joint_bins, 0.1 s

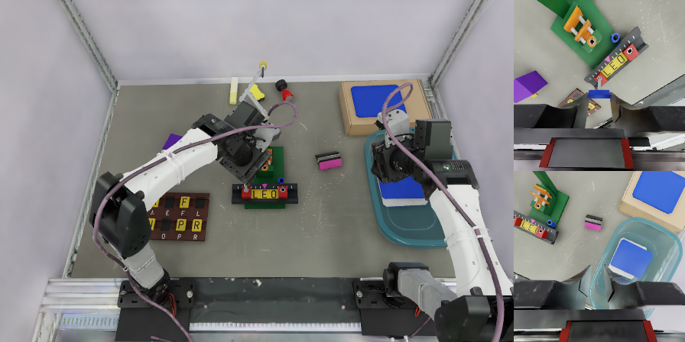R joints 0 59 57 -45 -18 -19, 272 -265 200, 64 31 -71, 43 -90 0, 30. L joints -39 98 86 -57 2 4, 279 75 147, 24 -25 -94, -69 -72 1, 43. Camera -167 8 959, 49 4 -87, 1 -100 -4

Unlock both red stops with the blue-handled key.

128 128 128 128 128 128 85 126 129 129 125 120 105 91
